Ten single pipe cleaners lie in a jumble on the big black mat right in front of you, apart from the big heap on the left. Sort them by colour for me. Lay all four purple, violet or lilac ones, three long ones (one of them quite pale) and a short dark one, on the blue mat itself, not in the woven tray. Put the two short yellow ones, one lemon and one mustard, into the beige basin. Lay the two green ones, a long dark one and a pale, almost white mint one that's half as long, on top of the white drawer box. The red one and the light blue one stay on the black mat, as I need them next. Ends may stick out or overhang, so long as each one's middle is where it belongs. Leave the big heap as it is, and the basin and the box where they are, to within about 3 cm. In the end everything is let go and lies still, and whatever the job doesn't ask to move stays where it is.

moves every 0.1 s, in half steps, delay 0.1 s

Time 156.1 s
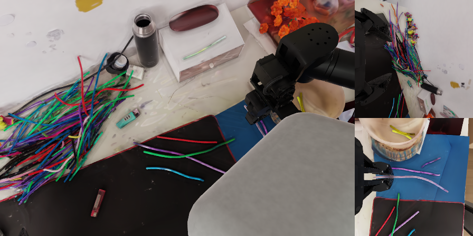C575 R564716305509598485412500452005e631636295 L409676238495560580600499507092e487655154

hold
hold
hold
hold
R499512502
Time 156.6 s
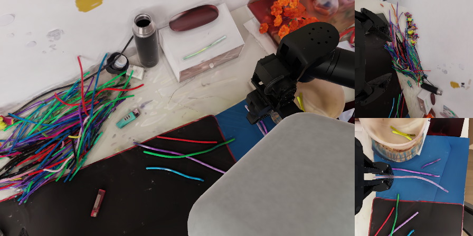C575 R564716305509598485412500452005e631637295 L409676238495560580600499507092e487655154

R500524500
R499526497
R500528494e497496507
R500528496e496494509
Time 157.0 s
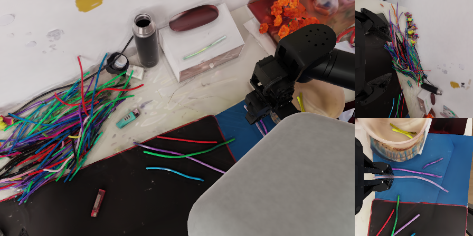C575 R563721304508598485412499452005e630637295 L409676238495560580600499507092e487655154

R504524502
R502522501
R499522497
R500516496
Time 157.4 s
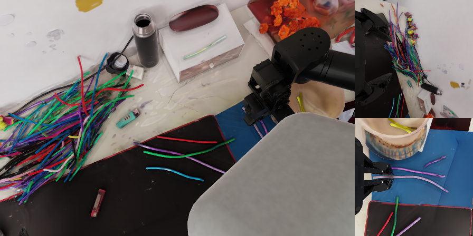C575 R564725306508599485412500452005e629637295 L409676238495560580600499507092e487655154

R500512494
R500510496
R500508496498500499514
R500506496498500499513e500494504
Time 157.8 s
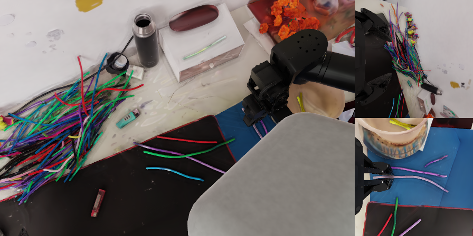C575 R564727305509598485412500452007e629638295 L409676238495560580600499507092e487655154

R500492496500500500511e506486507
R503476499500500500505
R500470500
R500470500
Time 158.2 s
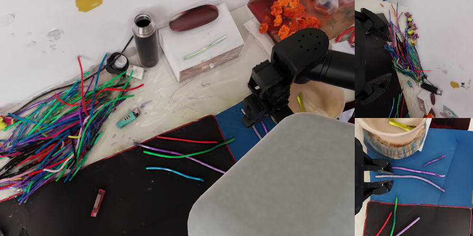C575 R564723305509598484412500452018e630636296 L409676238495560580600499507092e487655154

R499472502
R499484502
R499496502
hold
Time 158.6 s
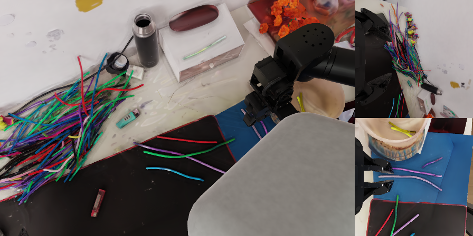C575 R564720305508598484412500452018e630635297 L409676238495560580600499507092e487655154

hold
R486500497501494503500e495502502
R447504483502480512500e473510513
R397506462502460522500e446518526
R362504441503442529500e418518538
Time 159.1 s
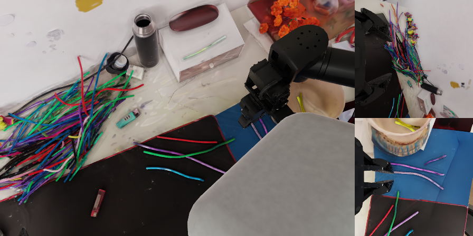C575 R554721301503599486420494440018e624636300 L409676238495560580600499507092e487655154

R352498429505428530500e396510548
R363494418506416526500e379498552
R393496424511408520500e370482553
R432500440516408509500e372466549
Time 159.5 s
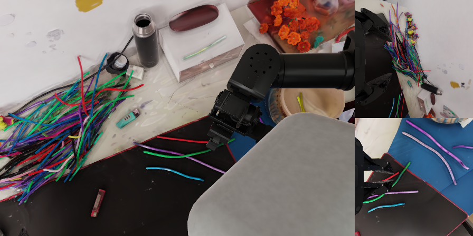C575 R527721286491599488467485407018e603636309 L409676238495560580600499507092e487655154

R469504466520414498500e379454541
R494506493521426491500e397450531
R510506513519444490500e423456520
R510504517514466493500e454470512
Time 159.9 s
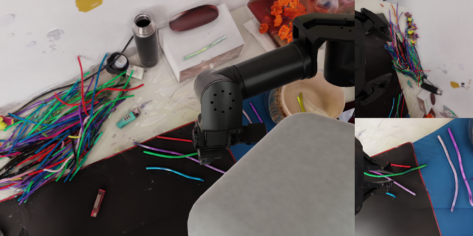C575 R524722282498600497518498402018e584629315 L409676238495560580600499507092e487655154

R506502507506486496500e479488504
R502500501
hold
hold
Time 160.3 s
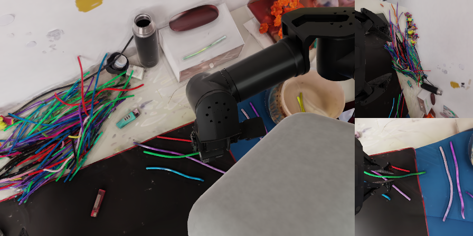C575 R524722283500600500524500403018e580627316 L409676238495560580600499507092e487655154

hold
R500512500
R502524501
R503532497
R502524494e488488504
R500516494e484478508
